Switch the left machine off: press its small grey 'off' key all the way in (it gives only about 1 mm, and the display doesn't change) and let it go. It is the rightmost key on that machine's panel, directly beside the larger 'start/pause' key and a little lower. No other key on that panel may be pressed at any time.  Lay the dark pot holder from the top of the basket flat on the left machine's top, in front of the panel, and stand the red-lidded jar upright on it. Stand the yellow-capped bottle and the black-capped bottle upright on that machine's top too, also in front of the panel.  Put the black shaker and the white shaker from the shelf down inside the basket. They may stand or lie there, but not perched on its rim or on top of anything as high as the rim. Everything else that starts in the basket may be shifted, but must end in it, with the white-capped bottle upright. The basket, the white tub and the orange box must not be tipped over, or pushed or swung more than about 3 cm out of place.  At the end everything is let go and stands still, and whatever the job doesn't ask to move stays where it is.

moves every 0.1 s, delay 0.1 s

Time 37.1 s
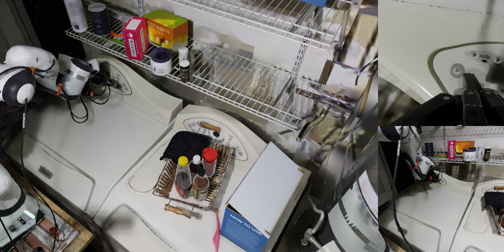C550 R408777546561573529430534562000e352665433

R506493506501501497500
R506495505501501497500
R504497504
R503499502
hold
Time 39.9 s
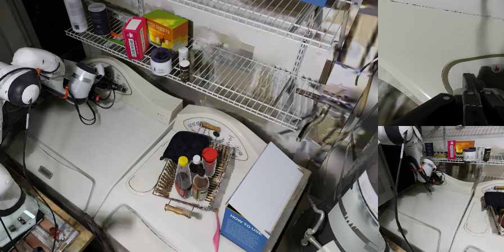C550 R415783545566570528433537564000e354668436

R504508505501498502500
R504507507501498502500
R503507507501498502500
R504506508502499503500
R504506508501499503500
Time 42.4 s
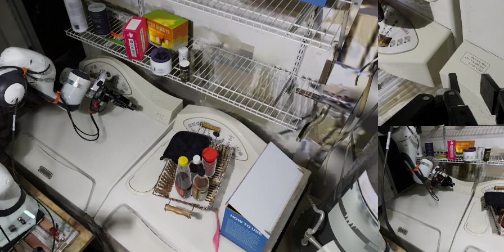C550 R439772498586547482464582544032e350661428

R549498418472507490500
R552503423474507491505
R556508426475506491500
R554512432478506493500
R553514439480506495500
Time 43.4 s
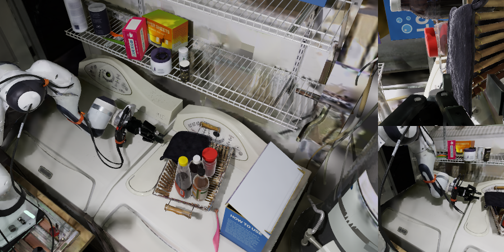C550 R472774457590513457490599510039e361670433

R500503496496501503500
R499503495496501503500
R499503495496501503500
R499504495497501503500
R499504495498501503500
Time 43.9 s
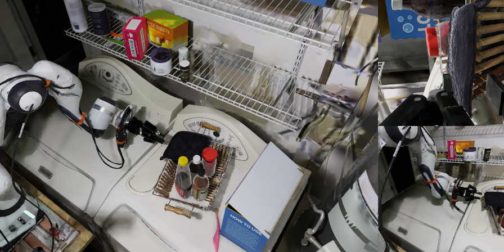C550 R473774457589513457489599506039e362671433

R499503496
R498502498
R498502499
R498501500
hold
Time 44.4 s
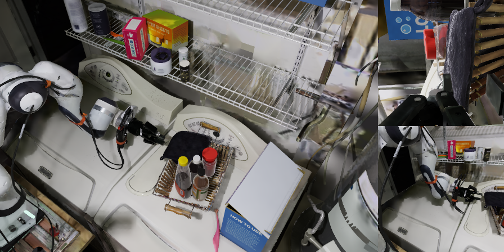C550 R473775456589513457488599505039e363671432

hold
hold
hold
hold
hold
hold
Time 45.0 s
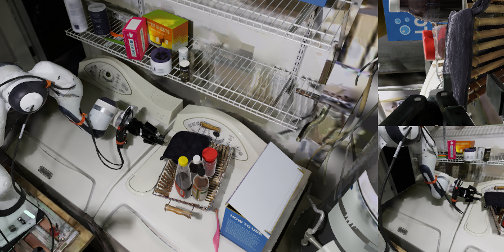C550 R473775456589514456487599505039e363671432

hold
R510501495
R521502489
R530504484
R537505483501500500500
R531505489
R523506497
R514506503498497498500
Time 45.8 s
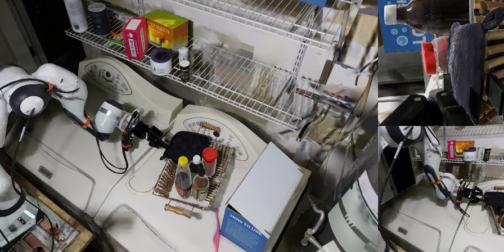C550 R480775449587516453486599508039e366671430

R510505507498496498500
R509504507498496498500
R508503506498496498500
R508502505498496498461
R507503504499497499461
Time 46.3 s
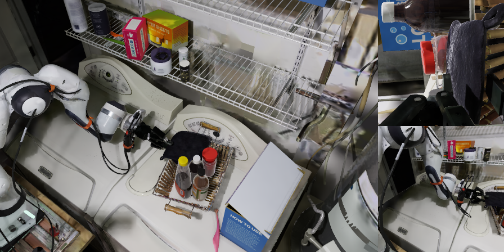C550 R482776450588515454486599507037e367672431

R505502502500498499464
R503501502500499499474
R501500502501500499483
R499499502501500499492
R497502501501500500494
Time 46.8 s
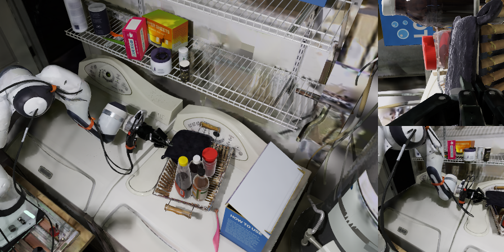C550 R484775451589514456488599506005e367673431

R496504500501500500495
R496504499
R496504499
R496504499
R497504499
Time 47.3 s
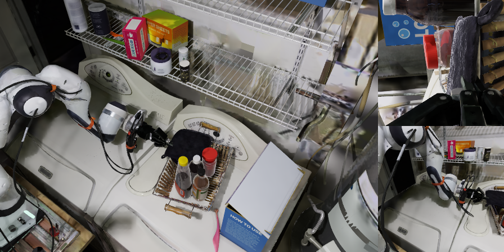C550 R484776451589514456488599507004e367673432

R497504499
R497503499
R497503499
R497503499
R497503499
R492493498
R488482498
R475469502500499502496
R462458506
R444461517500498503497
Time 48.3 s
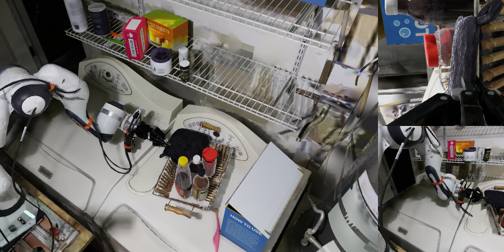C550 R480774452590514458488599507004e364671431

R432466524500497503497
R422473531500496503497
R417478534499496502497
R416482535499496502497
R417483536499497502497
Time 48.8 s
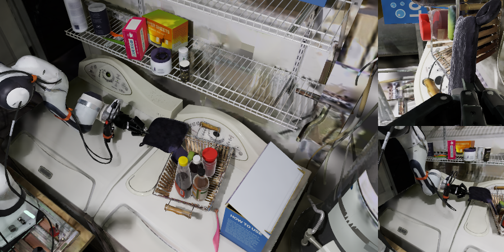C550 R452772468592520466481598507003e352663429

R420484536500497502497
R422484537500497501497
R423484537500497501497
R424485538500497501497
R424486539500496502497
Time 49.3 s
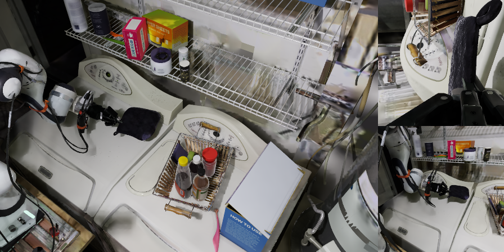C550 R419774485594525475475597505003e341660432

R424486540500496502497
R425487541500497502497
R426488543500497501497
R428491546500498502497
R428495547499498502497
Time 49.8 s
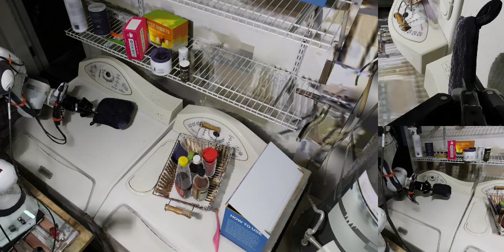C550 R388775501594530486470595504003e332661436

R433501546499498502497
R437505545499498502497
R444512542499498503497
R450516540499498503497
R459521535499498503497
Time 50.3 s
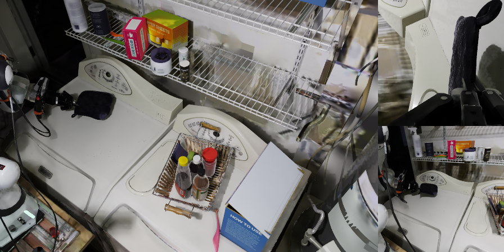C550 R361781517594535496465594502003e326667444

R466524532499499502497
R476523527499499502497
R483520524500499501497
R492510519
R498502515
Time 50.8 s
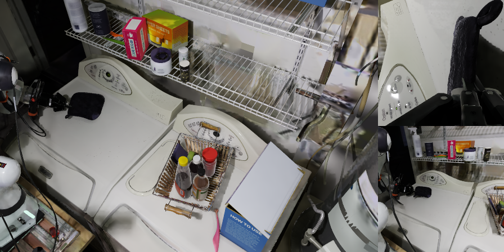C550 R351791523593538500462593499003e323674451

R499500512
R500500510
R500500510
R500500510
R500500508
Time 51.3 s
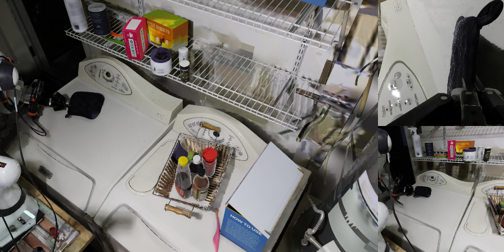C550 R350791525593537500463593500003e323676453

R501500506
R501501503
hold
hold
hold
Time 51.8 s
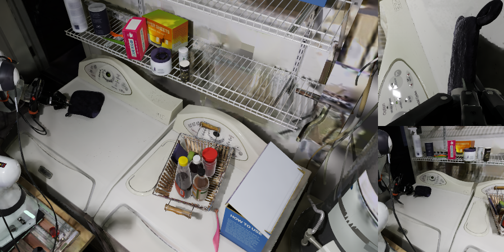C550 R350791527593538500462593501003e323677453

hold
R501500500499500500540
R500500500499500500540
R489498499499500500540
R479493500499500500540
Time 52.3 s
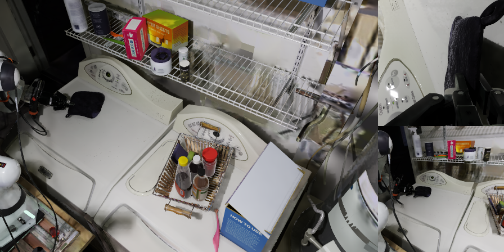C550 R349793527592538500462592500023e322678454

R461487500500500499538
R448484499500501499529
R449478496500503498520
R455474494500503498512
R477460493500504498500
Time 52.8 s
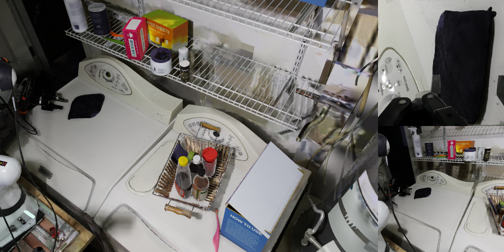C550 R333791528592540503460592499062e318678454

R495448493499504498500
R520439488500505501500
R536434483502506503500
R559440471505508507505
R575451461507509511505
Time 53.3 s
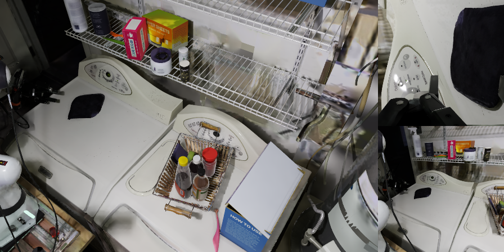C550 R336776529591541500459591503063e319671447

R588460452508510514507
R593463447509510515500
R594464444510511515506
R590464443511511515500
R587465443511511515506
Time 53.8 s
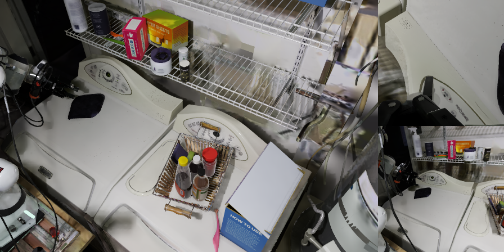C550 R366766521583556495445582516072e328657430

R584467444511510515500
R582469444511510515506
R580472445511511515500
R578475445511511516505
R577478446511511516500
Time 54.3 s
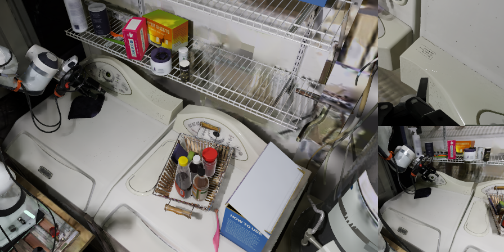C550 R402757507570571493435568533080e332649411

R576482447510510515505
R576485447510510515500
R576487449510510515500
R577489451511510514500
R578492452510509513500
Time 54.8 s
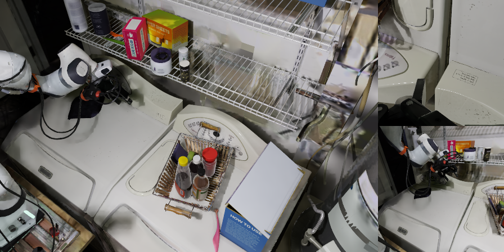C550 R437751486553585495428548550085e338649404

R578496453510509513500
R579501454510509513500
R580504454509509513500
R581507454509508512500
R582509453509508512500
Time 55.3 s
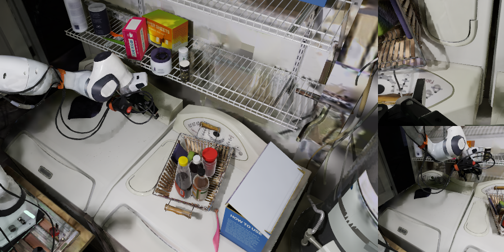C550 R464750469540592499428532561085e347651405

R581510452508508512500
R581510451508508513500
R581508453508508513500
R582507454509508513500
R578507458509507513500
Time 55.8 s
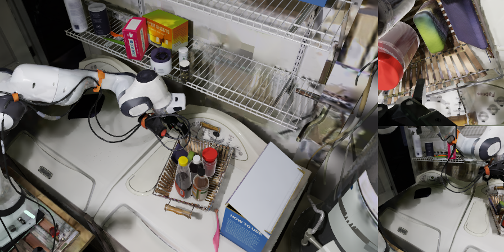C550 R496755446526597505431515571085e368664408

R575506462509507512500
R562504474508505510500
R551502483507504508500
R533498496506502505500
R519495504505501503500
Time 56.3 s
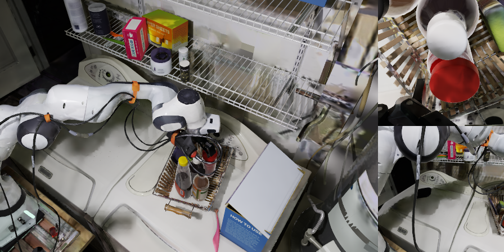C550 R516759432516598508435504576085e387680407

R508492508504501502500
R502489509504501502500
R499488507504501502500
R498489504504502502500
R498491502503502501500
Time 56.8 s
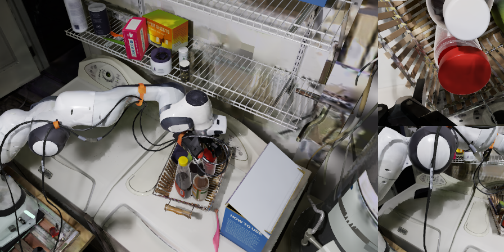C550 R520759433515598510435502576085e392687406

R498495500
R498499500
R497500501
R497500501
R498500501
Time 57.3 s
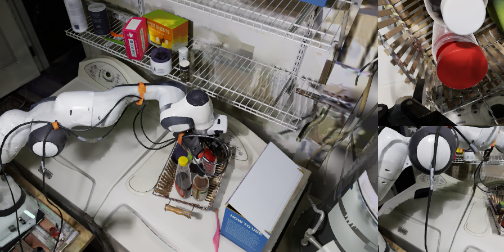C550 R520757433514598512435500576085e392687406

R498500500
R498500499
R498500499
R498500499
R498500499
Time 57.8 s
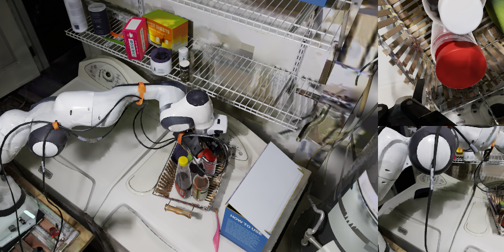C550 R520758434514598512436499577085e392687406

R498500499
R498500499
hold
hold
hold
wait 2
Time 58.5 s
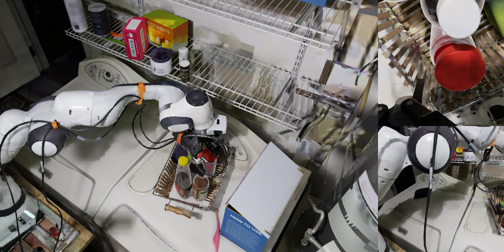C550 R519757433513598512436499577085e391686406

hold
R502501501
R502500500
hold
hold
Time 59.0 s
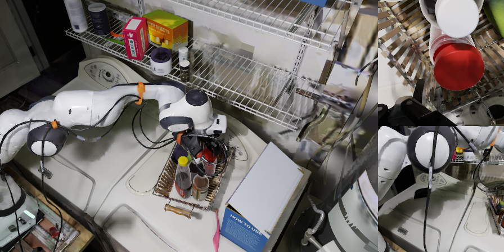C550 R519757434514598512436499577085e391686406

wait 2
R504510501500499499500
R506520502501499498500
R509533505
R510543507502499498500
R510544508
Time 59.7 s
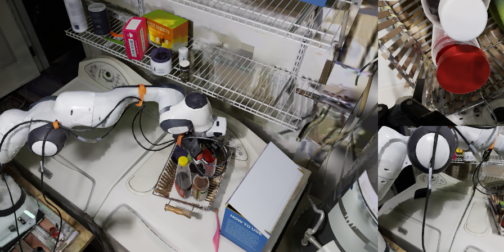C550 R521763434516598512437500577085e392687406

R510541508
R508527507
R507515506
R506506505
R505501505
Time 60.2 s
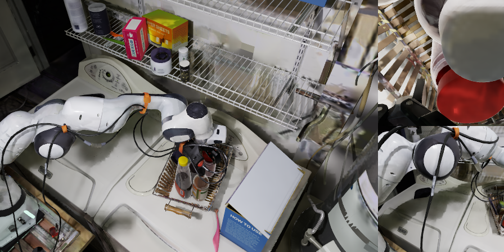C550 R522774435516598512437501578085e394691407

R505501505
R505502505
R505502505
R505503503
R504503502
R503503500
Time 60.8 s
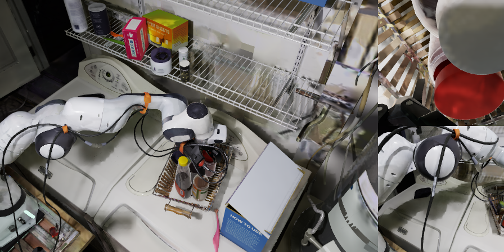C550 R522774436517598514436500577085e394692407

R502502499500500500460
R502501499500500500460
R502501499500500500460
R501501499500500500460
R500501499500500500460
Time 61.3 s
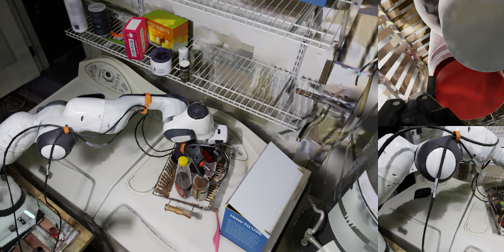C550 R523774437517598514436500577066e395693407

R500501499500500501460
R500501499500500501460
hold
R498501499
R498501499
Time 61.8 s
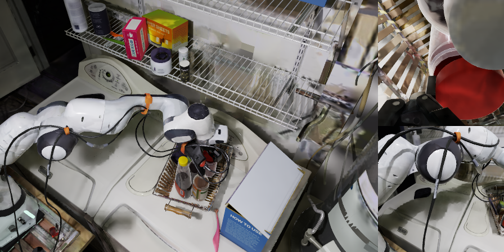C550 R524774436517598514436500577066e395694407

R498501499
R498501499
R498501499
R498501499
R498501499
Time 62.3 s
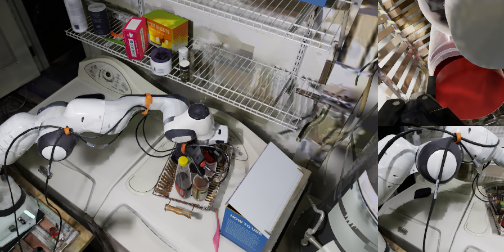C550 R523774436516598514436500577066e395694407

R498501499
R498501499
R498501500
R498501500
R498501500
R498501500
R498501500
hold
R499491501
R499480503
R501461507
R505442510
R504424515500500497490
R500415519500501496490
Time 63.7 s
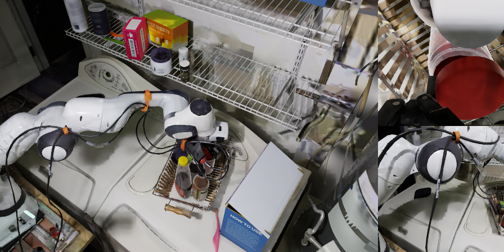C550 R522766438513598515434497575066e394692407

R486421525499501496490
R473430531499501496490
R452449539498500497490
R434465543498500498490
R419479544498499498490
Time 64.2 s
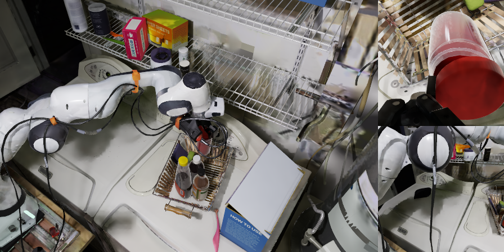C550 R513745450513598516431497572066e387682409

R410487543499499497490
R404492541499498497490
R402493538499498496490
R402492536500499496490
R403492535500499495490
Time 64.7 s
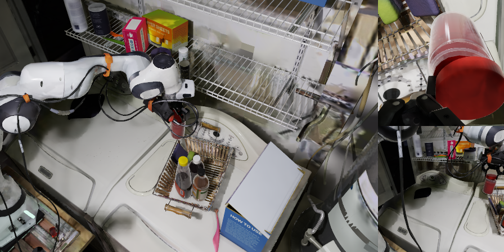C550 R482746470510598516426497567066e367663411

R405491535500499495490
R408491535501498494490
R410491536501498494490
R412491536501499494490
R414491537502499494490
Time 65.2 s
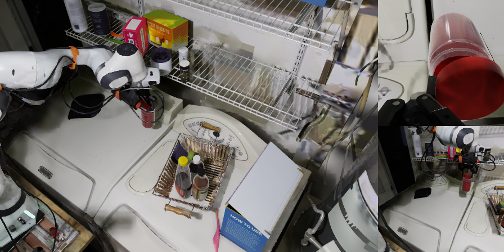C550 R451747485508598515422496563066e351653408

R416491538502499494490
R418491538502499493490
R419491539503499493490
R420491540503498494490
R420491540503498494490
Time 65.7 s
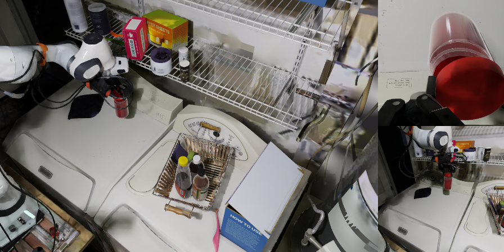C550 R418748502507599515418497558066e338649406

R422491541503498494490
R423492542504499494490
R425495542504499495490
R427498542505499495490
R432504541505499495490
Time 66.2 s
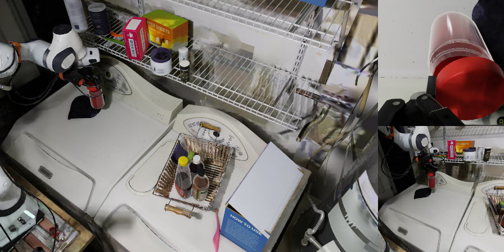C550 R386750517507599515415498552066e331648406

R435510541505499495490
R445522537505500496490
R453531535505500497490
R471538526505501497490
R484541520505502498490
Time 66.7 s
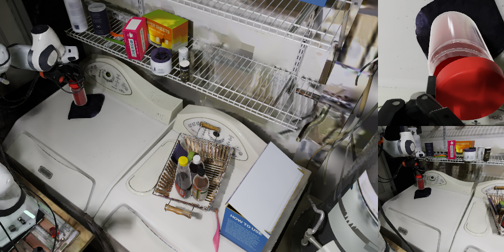C550 R360760529509598515412500548066e331650412

R495535514505502498490
R500528511505502498490
R501515510505502498490
R502504510505502497490
R503497509505503497490
